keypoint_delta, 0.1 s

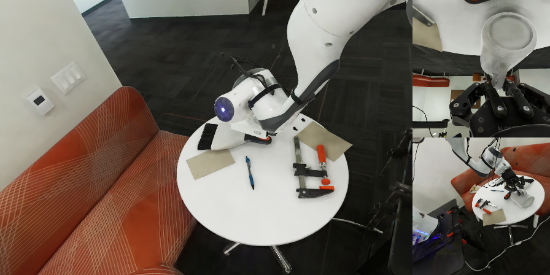R 130 597 710, 47 56 68, -83 3 56, 27. Camera 703, -14 72 68, 98 19 0

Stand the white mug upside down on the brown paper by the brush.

R482522498501474519508472513
